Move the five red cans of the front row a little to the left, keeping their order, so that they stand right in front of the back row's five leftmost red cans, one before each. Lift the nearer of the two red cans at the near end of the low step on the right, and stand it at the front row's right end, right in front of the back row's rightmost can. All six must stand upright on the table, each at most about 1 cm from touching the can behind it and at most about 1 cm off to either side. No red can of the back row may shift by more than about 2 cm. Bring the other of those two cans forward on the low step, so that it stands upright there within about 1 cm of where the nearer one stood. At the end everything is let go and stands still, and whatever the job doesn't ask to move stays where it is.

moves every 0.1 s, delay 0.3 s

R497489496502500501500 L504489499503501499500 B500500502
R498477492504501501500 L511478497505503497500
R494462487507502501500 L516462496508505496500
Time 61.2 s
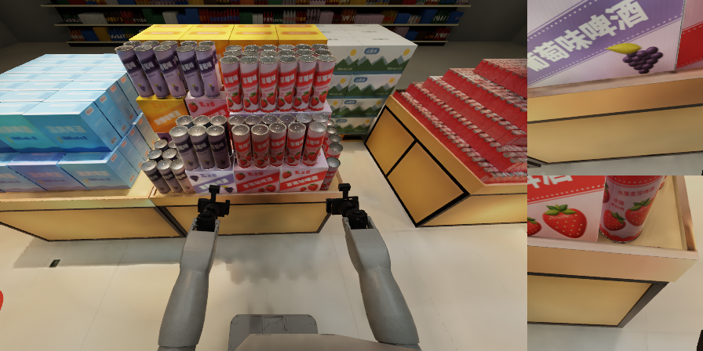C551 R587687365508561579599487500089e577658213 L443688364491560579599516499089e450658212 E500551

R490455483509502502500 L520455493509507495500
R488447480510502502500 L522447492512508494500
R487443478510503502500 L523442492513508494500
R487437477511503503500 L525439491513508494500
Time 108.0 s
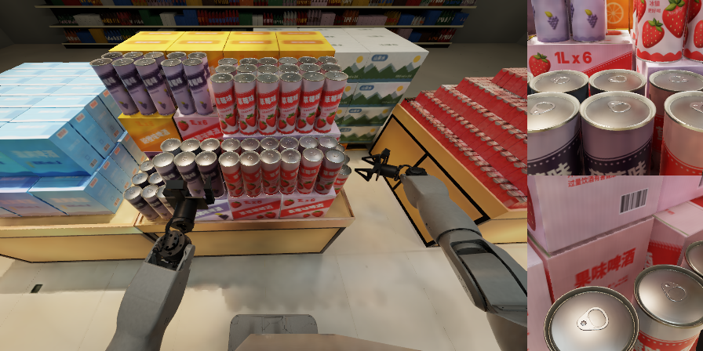C550 R617661402426529560562497578089e624620269 L444613342498500600600500502089e426645185 E500551

R499533486492500497500
R499525489494500498500
R500516493496500499500
R500507498
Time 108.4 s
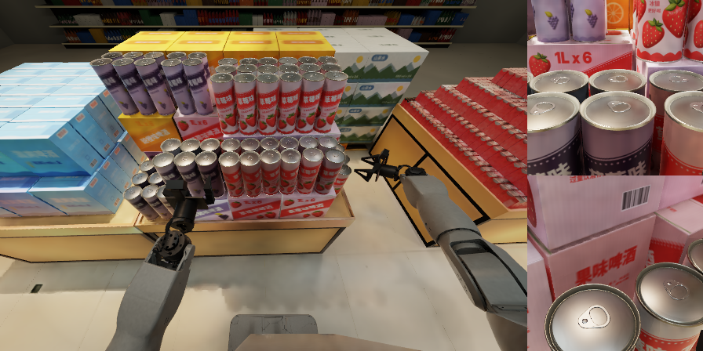C550 R616663401426530559562497579089e623620269 L444613342498500600600500502089e426645185 E500551

hold
hold
hold
hold
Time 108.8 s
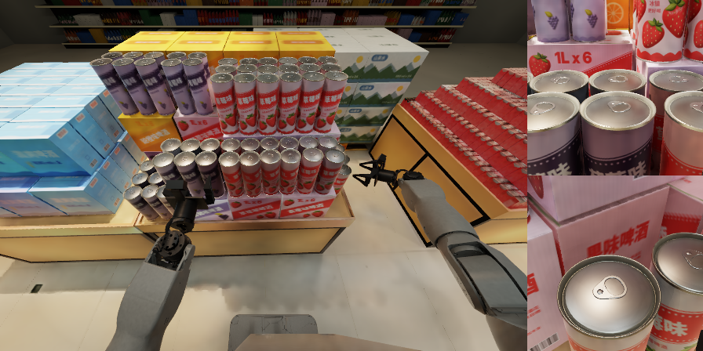C550 R616669399426534558562500579089e623621268 L444613342498500600600500502089e426645185 E500551

R494508504
R488516508
R479523513
R473524518
R475517519
R479508518
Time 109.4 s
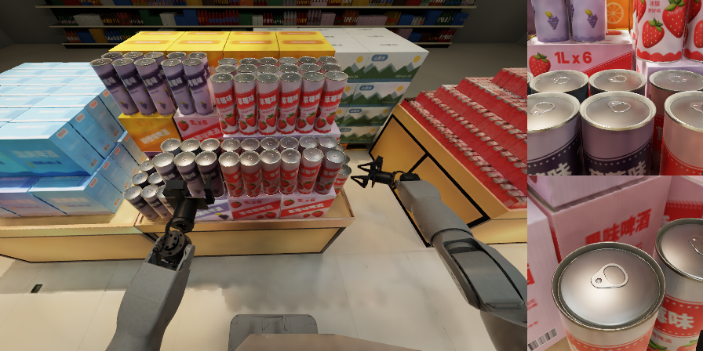C550 R614674400426535558562501579089e620621272 L444613342498500600600500502089e426645185 E500551

R487501513501500501491
R493497509501500500491
R499498504501500500473
R499499501501500500478
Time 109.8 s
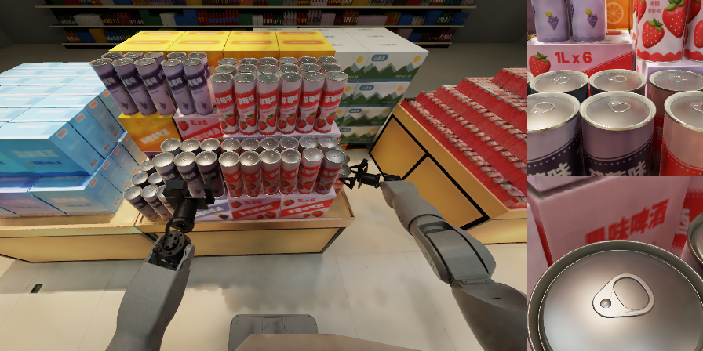C550 R605683406426535557562501579087e609618282 L444613342498500600600500502089e426645185 E500551

R501499500500500500481
R501499500500500500481
R501485500501500501481
R501472500
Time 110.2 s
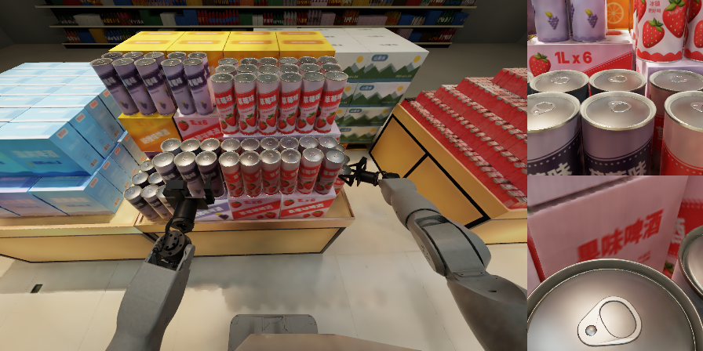C550 R604682407426534558562501579078e608616285 L444613342498500600600500502089e426645185 E500551

R500466492502499502490
R504461490503499502490
R502463487506500502490
R500465491507501503490
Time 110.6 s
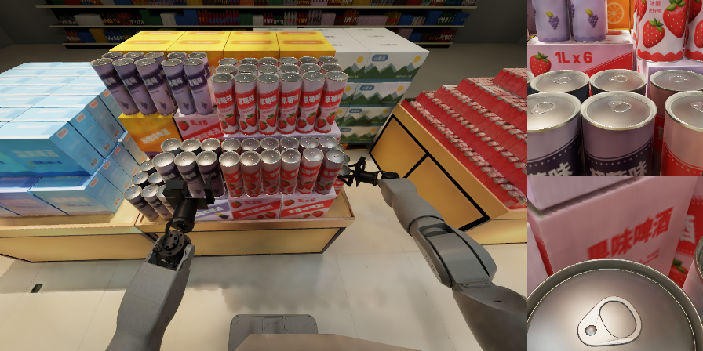C550 R603681405426538556561503579078e611620278 L444613342498500600600500502089e426645185 E500551

R494468487507501504490
R493471490506500504490
R489473484506499504490
R492473490506501504490
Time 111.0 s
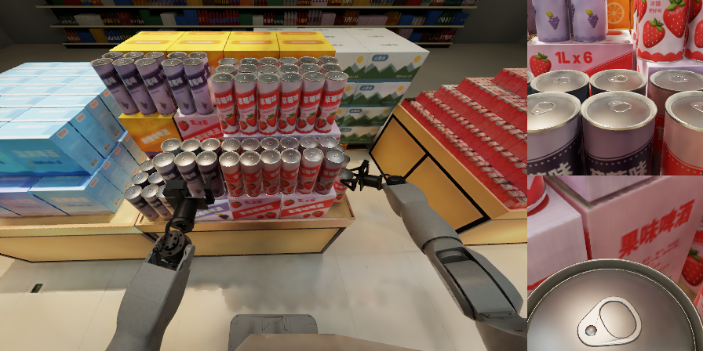C550 R603679397427540555562503579078e618626266 L444613342498500600600500502089e426645185 E500551

R490472484507500504490
R493472490506500504490
R489476487506500504490
R487479485506501503490
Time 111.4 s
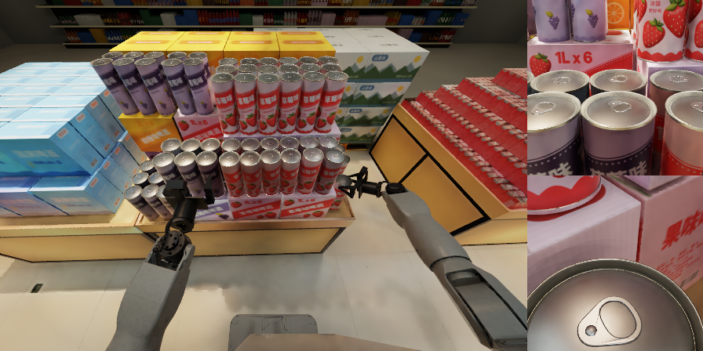C550 R598680386427540555561504579078e623631252 L444613342498500600600500502089e426645185 E500551

R488481490507500504490
R491486495505499504490e496505492
R497491504505500503490
R499497507504500503490
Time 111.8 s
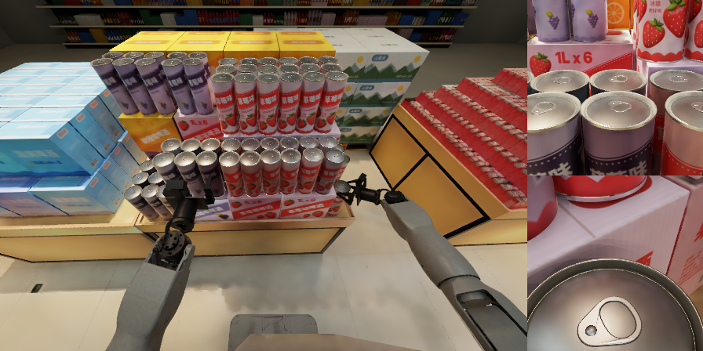C550 R594681378427539556562503578078e625634243 L444613342498500600600500502089e426645185 E500551

R498502507504500502490
R499507507
R500504506502501500514
R501503505501502500506
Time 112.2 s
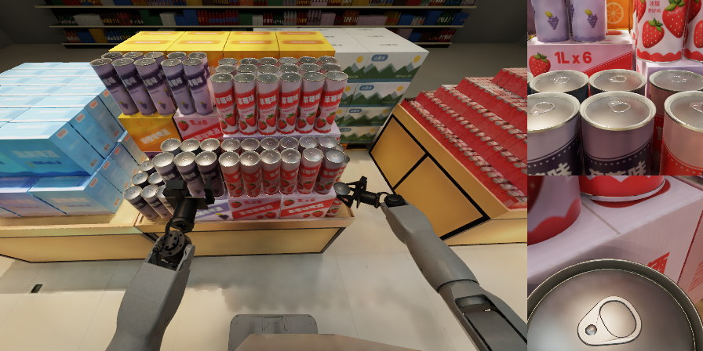C550 R593681376425536556561502580078e624635241 L444613342498500600600500502089e426645185 E500551

R503503503501502499511
R503500500501501500505
R510494495
R515487490
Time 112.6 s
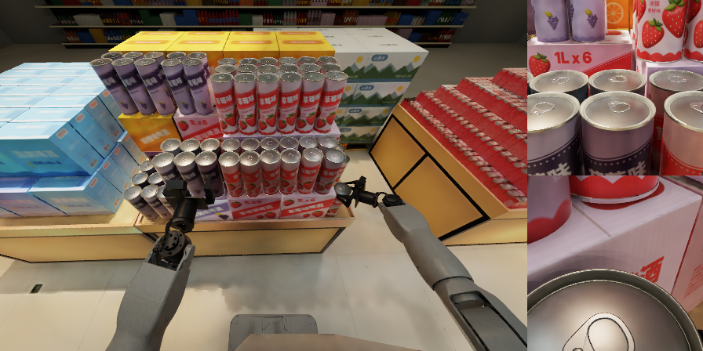C550 R592682378425533557561501579085e622636242 L444613342498500600600500502089e426645185 E500551

R524479483
R530473478
R529475479
R525480481
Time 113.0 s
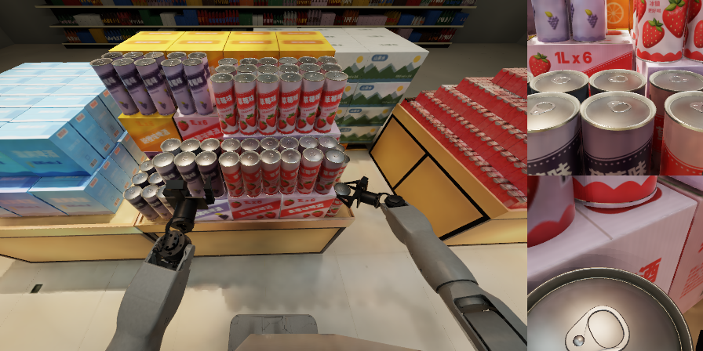C550 R595680376425533558561500579088e624635240 L444613342498500600600500502089e426645185 E500551

R512490488
R502497494
R497501498
R497500499
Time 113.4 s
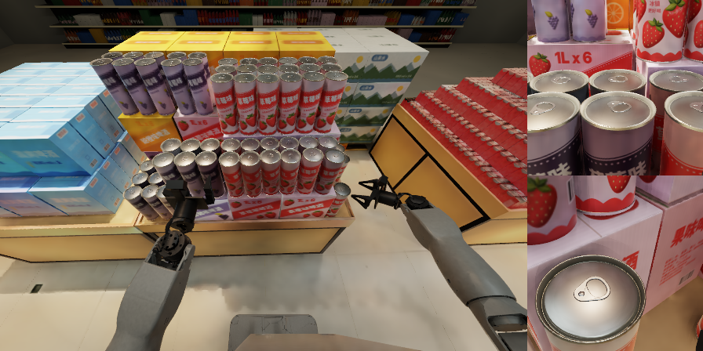C550 R607670370427533559563499578088e633632232 L444613342498500600600500502089e426645185 E500551

hold
hold
hold
hold
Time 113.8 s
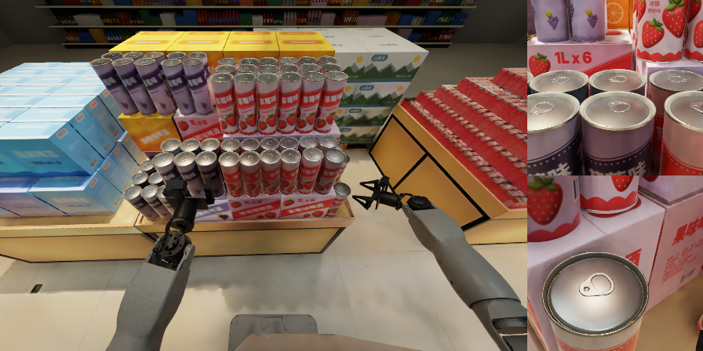C550 R607670369426533559562499578088e634631231 L444613342498500600600500502089e426645185 E500551

hold
hold
hold
hold
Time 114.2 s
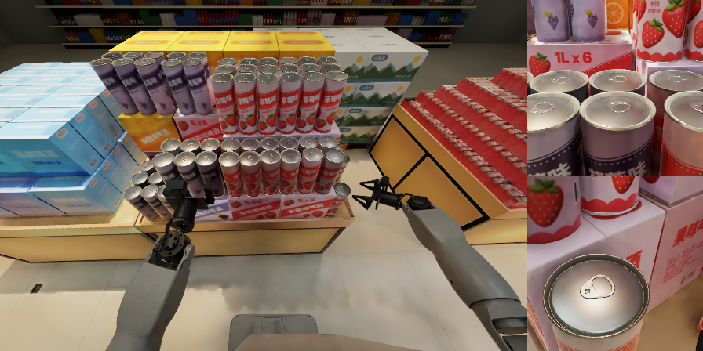C550 R607669369426533559562499578088e634631231 L444613342498500600600500502089e426645185 E500551

hold
hold
hold
hold
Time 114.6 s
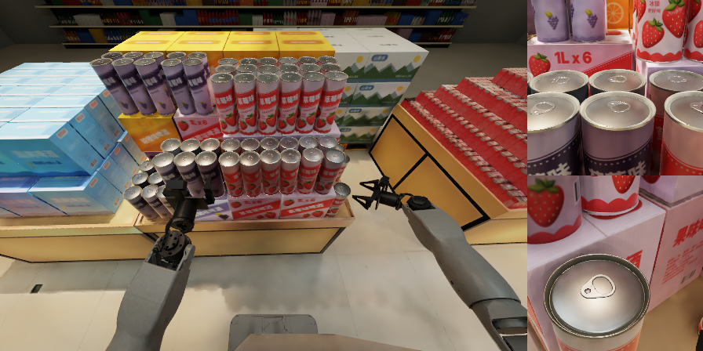C550 R607669369426533559562499578088e634631231 L444613342498500600600500502089e426645185 E500551

hold
hold
hold
hold
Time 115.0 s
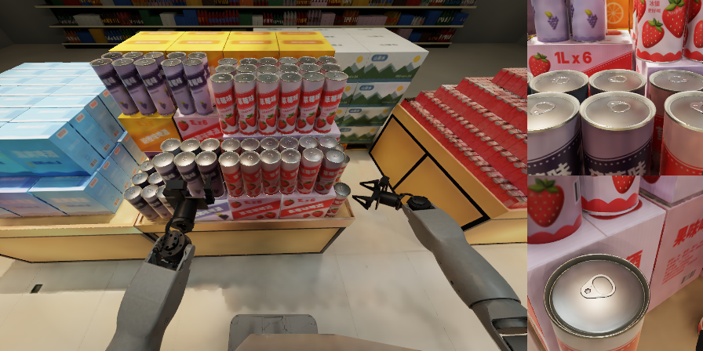C550 R607669369426533559562499578088e634631231 L444613342498500600600500502089e426645185 E500551

done
